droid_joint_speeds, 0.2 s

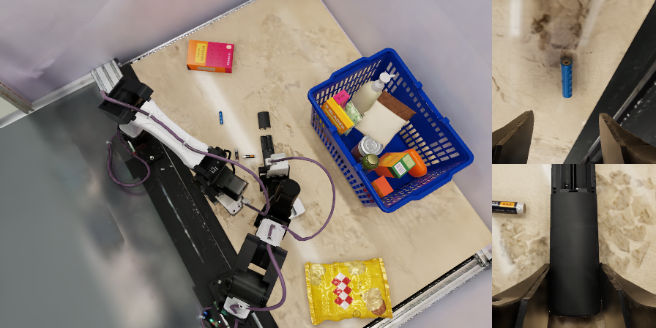R joints 35 106 38 35 -27 -17, 304 -11 19, 35 80 -48, 92 -40 0, 38. L joints -64 101 68 -58 -1 12, 129 63 55, 0 1 -100, -97 -23 -1, 51. Camera 104 -206 1184, 12 21 -97, 86 -51 -1

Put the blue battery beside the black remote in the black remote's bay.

[0.00, 0.00, 0.00, 0.00, 0.00, 0.00, 1.00, -0.05, 0.31, 0.25, -0.21, -0.08, -0.09, 0.50]
